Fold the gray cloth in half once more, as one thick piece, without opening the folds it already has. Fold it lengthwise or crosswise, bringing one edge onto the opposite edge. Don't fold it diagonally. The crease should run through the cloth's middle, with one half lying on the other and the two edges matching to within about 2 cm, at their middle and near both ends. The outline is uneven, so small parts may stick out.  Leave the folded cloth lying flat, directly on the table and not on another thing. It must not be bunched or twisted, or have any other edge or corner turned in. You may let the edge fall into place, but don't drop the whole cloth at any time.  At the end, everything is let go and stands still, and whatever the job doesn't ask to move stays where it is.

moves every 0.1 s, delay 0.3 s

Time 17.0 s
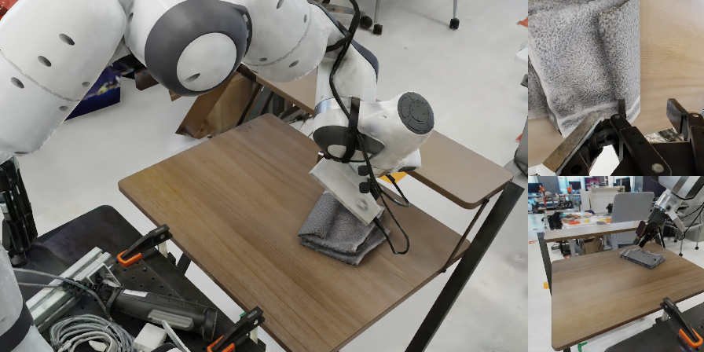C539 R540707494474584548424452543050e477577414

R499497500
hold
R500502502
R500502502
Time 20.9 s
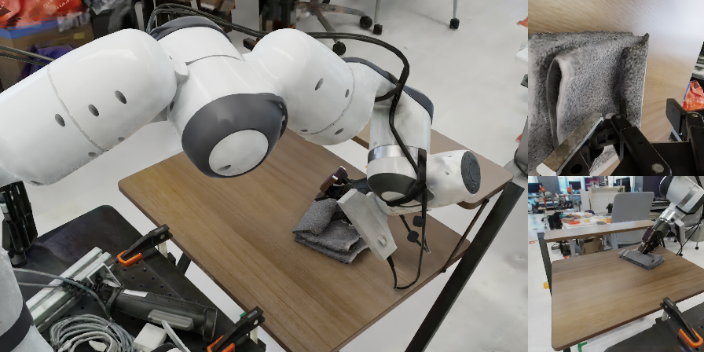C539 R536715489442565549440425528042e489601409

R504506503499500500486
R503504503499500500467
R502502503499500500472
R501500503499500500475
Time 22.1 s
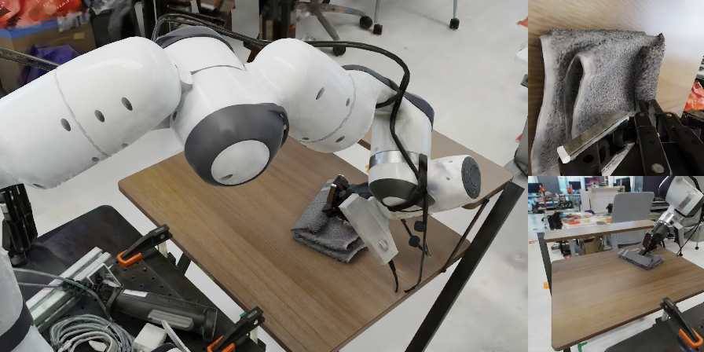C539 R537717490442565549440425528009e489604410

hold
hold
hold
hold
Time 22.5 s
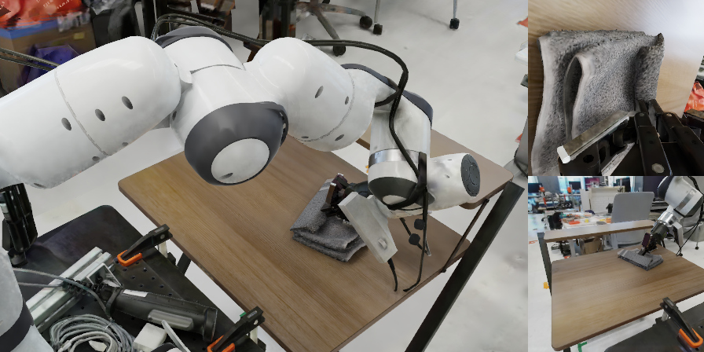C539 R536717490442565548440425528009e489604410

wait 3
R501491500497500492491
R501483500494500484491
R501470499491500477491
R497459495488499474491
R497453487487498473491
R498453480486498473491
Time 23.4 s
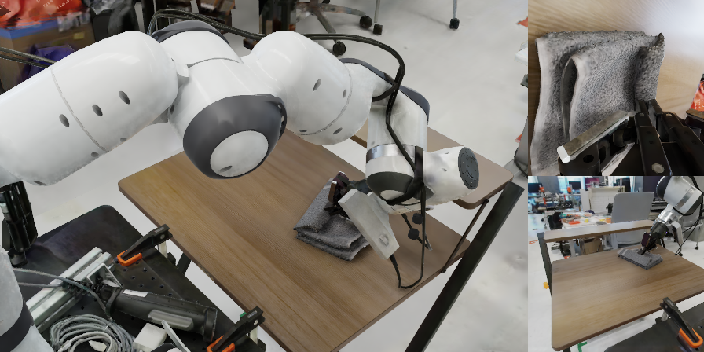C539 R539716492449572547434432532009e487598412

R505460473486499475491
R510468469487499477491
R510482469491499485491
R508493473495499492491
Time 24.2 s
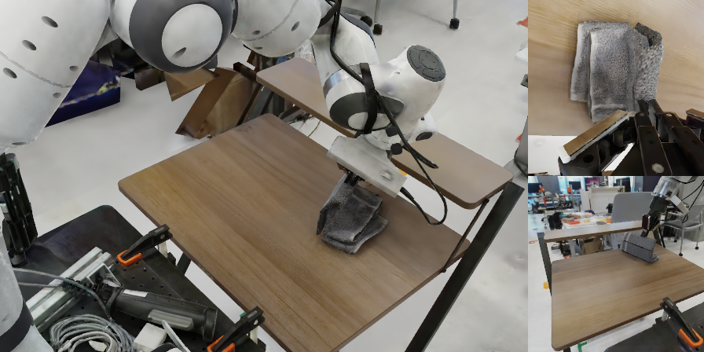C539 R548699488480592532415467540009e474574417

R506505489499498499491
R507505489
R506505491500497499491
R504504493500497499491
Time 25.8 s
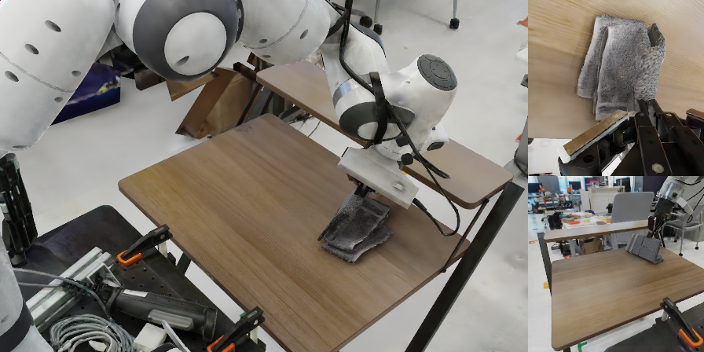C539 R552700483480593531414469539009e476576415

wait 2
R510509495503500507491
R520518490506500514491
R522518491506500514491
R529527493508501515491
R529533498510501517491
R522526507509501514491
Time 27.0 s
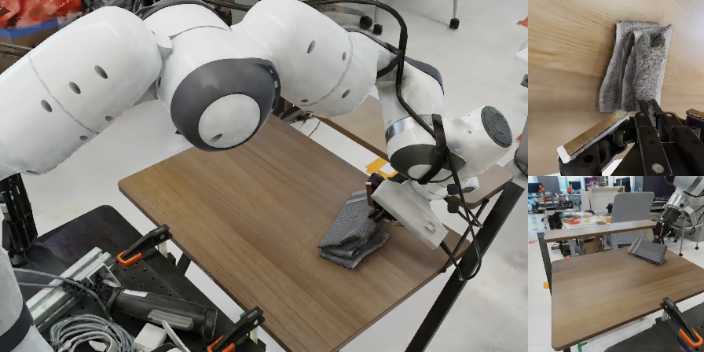C539 R559710475461584538423447537009e487594409

R492506516500500495529
R496508510499500496519
R500508503499500497510
R503507498
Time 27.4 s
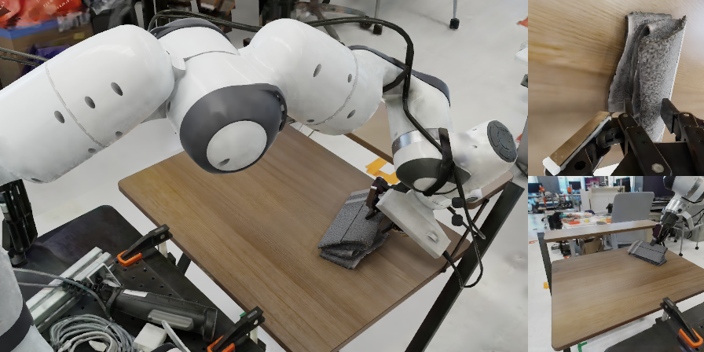C539 R559714478462584539422449536046e489600410

R506509497
R507510497
R508510499500500498500
R510510500
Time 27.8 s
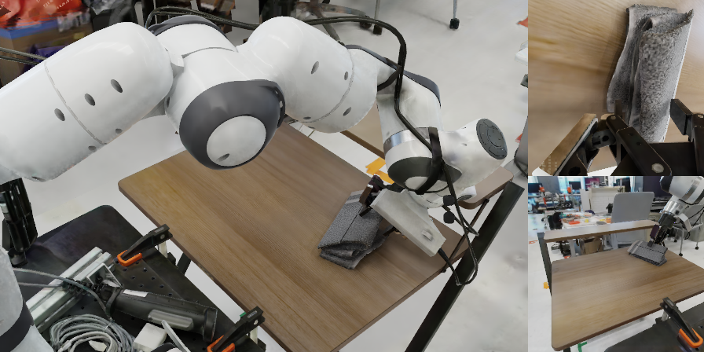C539 R559716478464585538421450536056e488600411

R511510501500500497500
R511509501
R509507502
R508505502
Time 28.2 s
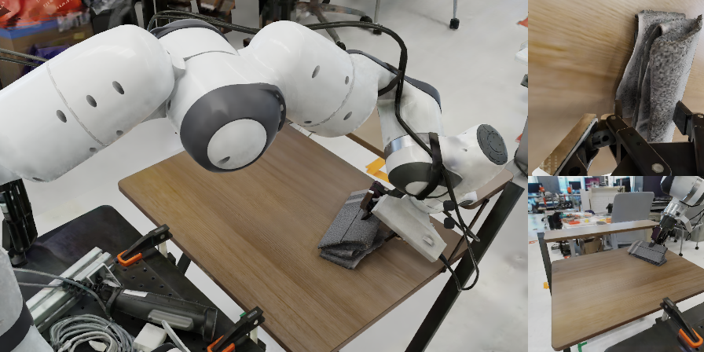C539 R560718477464585538421451537056e489601411

R507504503
R507503503
R506503503
R506503502
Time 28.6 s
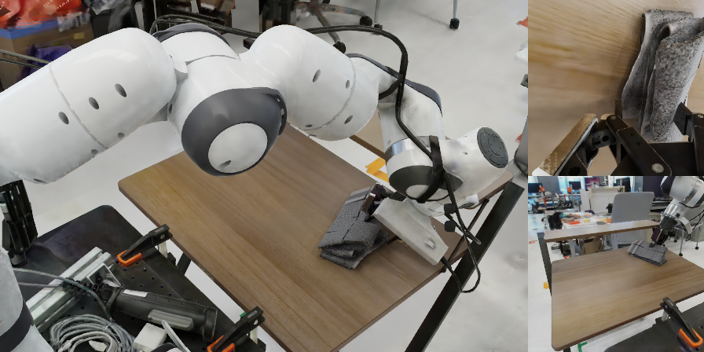C539 R561719477465586538421451537056e489602411

R505504502
R503503503
R501502503
R499500503
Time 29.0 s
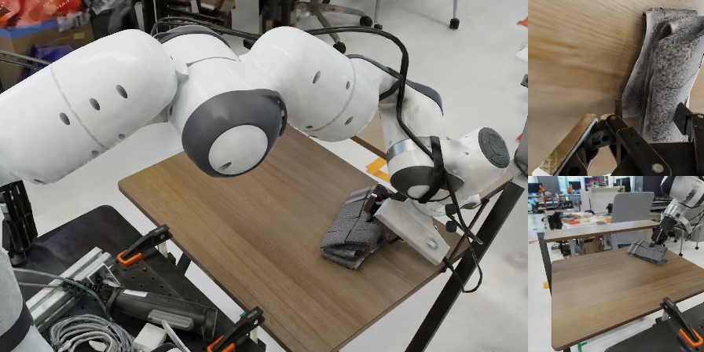C539 R562720477466586538420452537056e489603411

R499499503
R499499502
hold
hold
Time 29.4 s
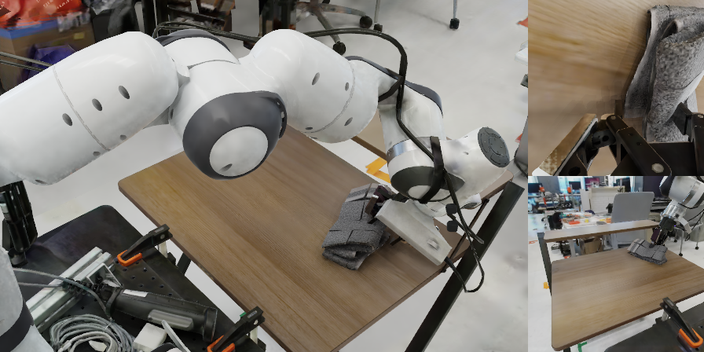C539 R563720477466587537420453536056e489604411

hold
hold
hold
hold
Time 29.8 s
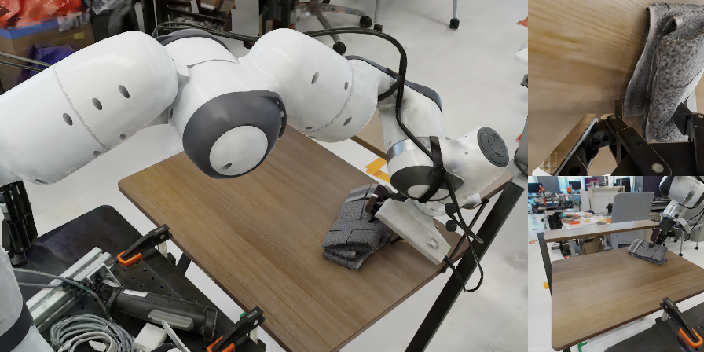C539 R563720478466586538420453537056e489604412

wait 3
R497483497497500494508
R494466496494500487508
R487452492492500482515
R475441487489499479508
R463438479488499479515
R455441472487499479508
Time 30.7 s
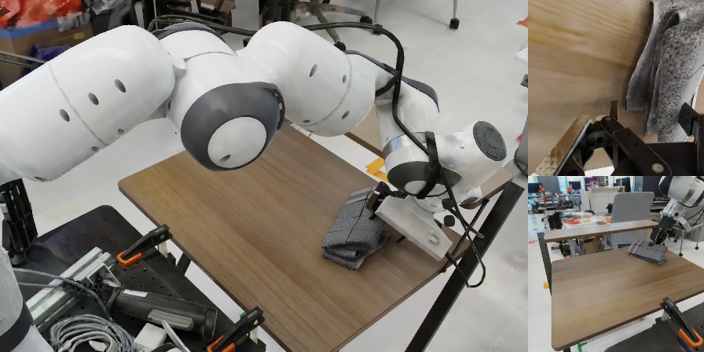C539 R565717479475590536416461539066e486596413

R449446466487500479515
R446449463487501479508
R454464468490501485507
R463476476493500491500
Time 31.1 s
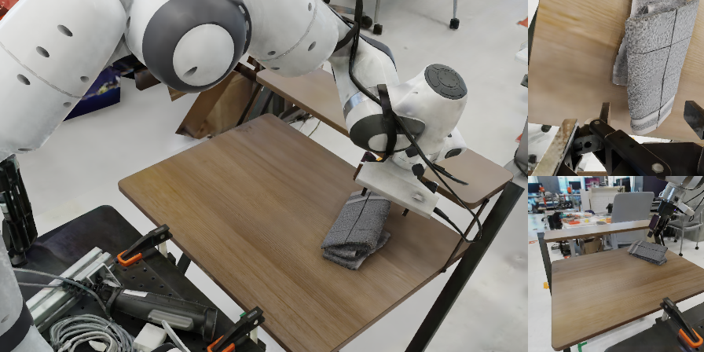C539 R561701478495596527410484540082e474575416

R475487481496500496500
R485494484497501497500
R491497488497501498500
R492497491497500498500
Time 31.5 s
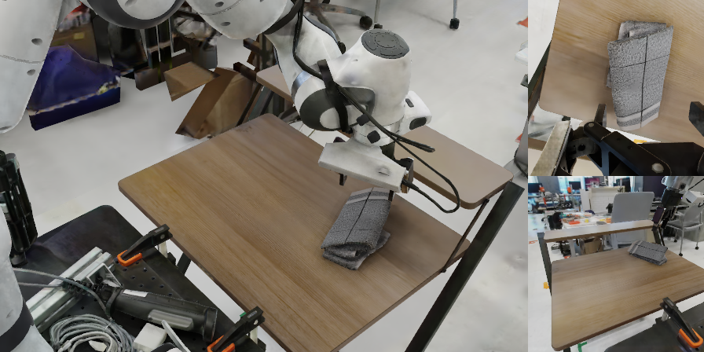C539 R552692473506598521409497541089e463562416

R491497495
R492497498
R495497500
R498499500
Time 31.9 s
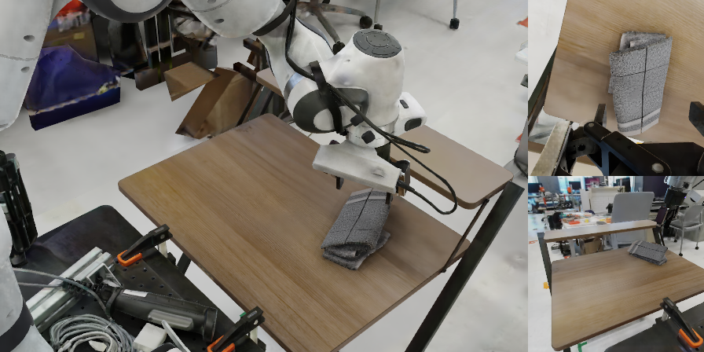C539 R551692470508598519409499541089e462560415

hold
hold
R502502500
R502501500
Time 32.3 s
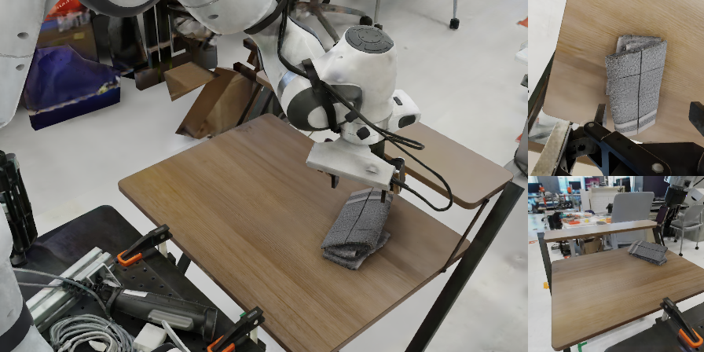C539 R549691470508598518409500541089e461558414

R502501500
R502501500
R502501501
R502501501
R502501501
R510514500503500506476
R518526499506500512476
R520528500507500513478
R526534502509500516464
R528537506510499518474
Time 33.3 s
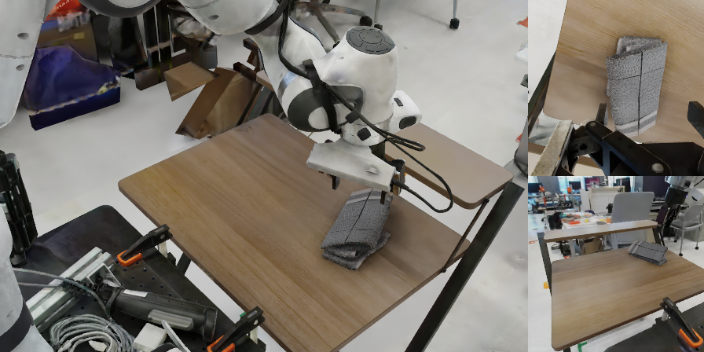C539 R550693469505598518409497542076e463560414

R524532511510498516475
R520533514509498510485
R513531516508498506495
R506527518507498504500
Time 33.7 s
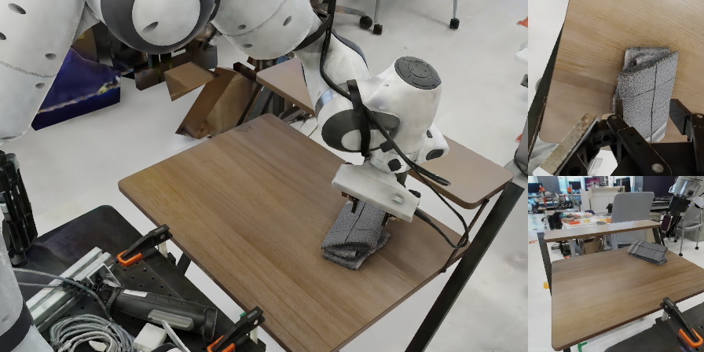C539 R556702464490597523412481543045e472569412

R504522517506498503500
R505517515505499502500
R507513512505499502500
R506510511505499501500
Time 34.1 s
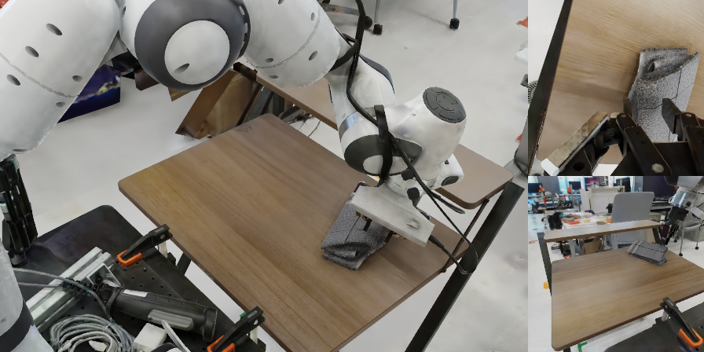C539 R558711465486596525412477542040e478577412

R506510510505499501500
R505511509505499501500
R504512509505499501500
R504513509505499501500
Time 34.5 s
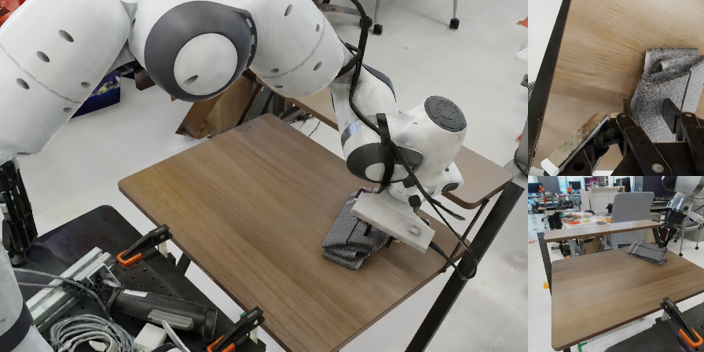C539 R559714466486596525412477542040e480580413

R504511510506499501500
R504508510506499501500
R503506510505499501500
R502505510505499501500
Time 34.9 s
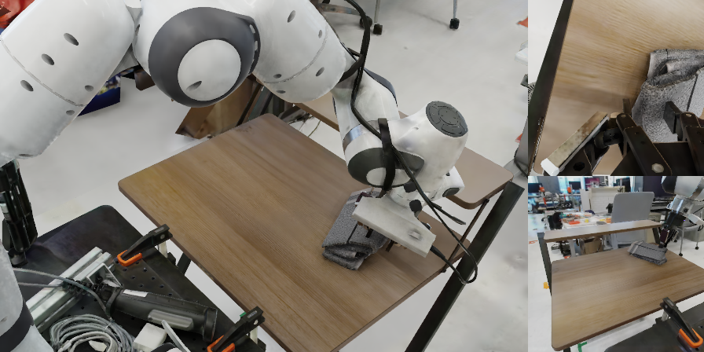C539 R560716465486596525412476542040e481582413

R502504510505499501500
R501504510505499501500
R501503508504499501500
R501502506
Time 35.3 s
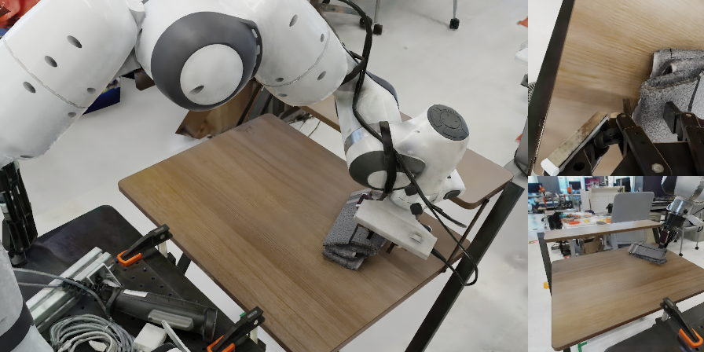C539 R560717466486596526412476542040e481583413

R501501503
hold
hold
R499498500
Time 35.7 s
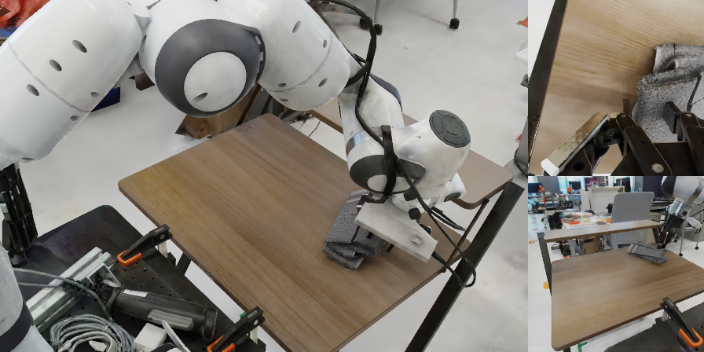C539 R561718468485595529412474540040e482585413

R499498499
R499499499
hold
hold
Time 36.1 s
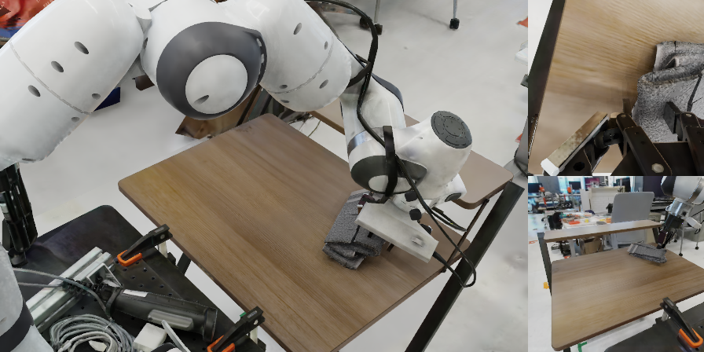C539 R561718468485594529412474540040e482585413

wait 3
R496480500498500495516
R493460500496500491516
R484444501494500487531
R473434500491500484521
R461433499490501483533
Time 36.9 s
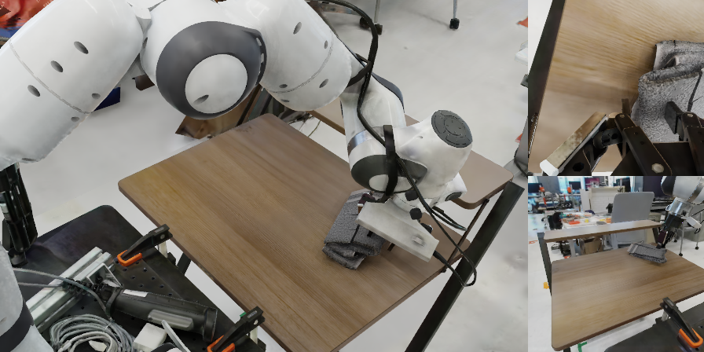C539 R562716469487595529412475540052e480582413

R452436496489502483527
R459455492492502488518
R470473487494502492509
R484487483496502495500
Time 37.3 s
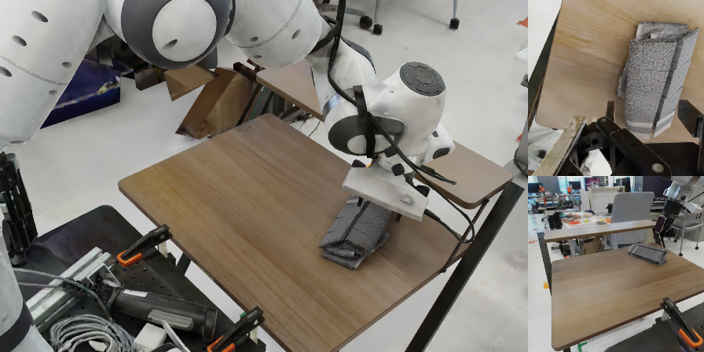C539 R557698473501597524409491540081e471569415

R494496482496502496500
R497498486497502497500
R497498491497501497500
R496496495498501498500
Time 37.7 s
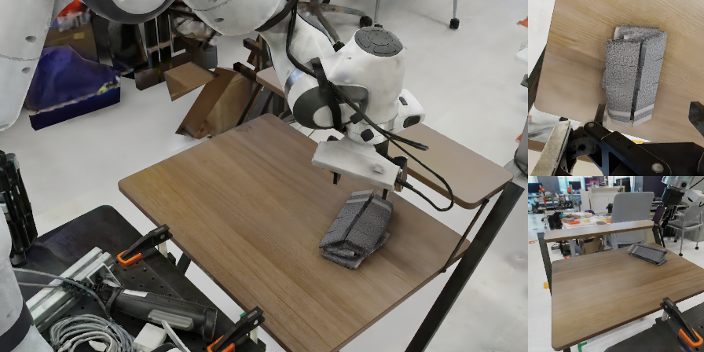C539 R550692472505598521409496540089e462560415

R496495499
R498495500
R500497500
hold
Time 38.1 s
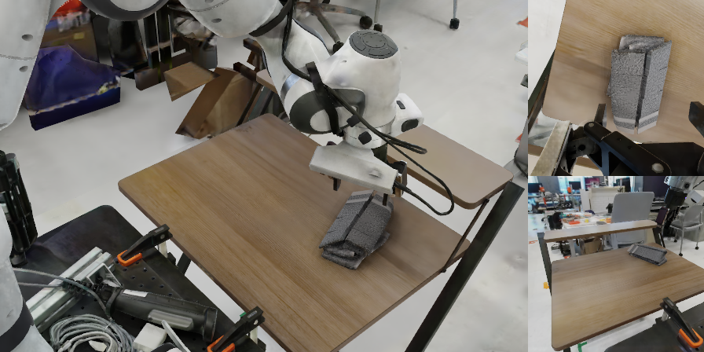C539 R550692470507598519409499541089e461559415

R501502499
R501502500
R501502501
R501502501
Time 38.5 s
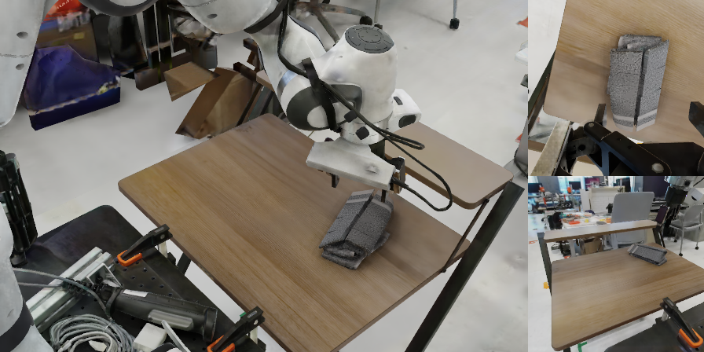C539 R549691470508598518409500542089e460558414

R501502501
R501502501
R501502501
R501502501
R501502501
R501502501
R501502501
R501501501
R502501501
R502500502
R502500502
R502500502
R502500501
hold
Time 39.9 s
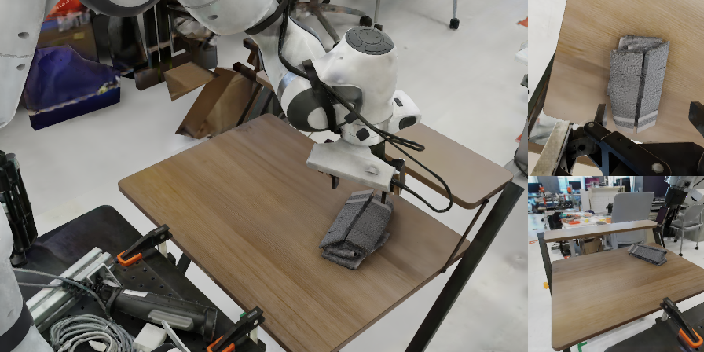C539 R549691470508598518409499542089e461559415

done
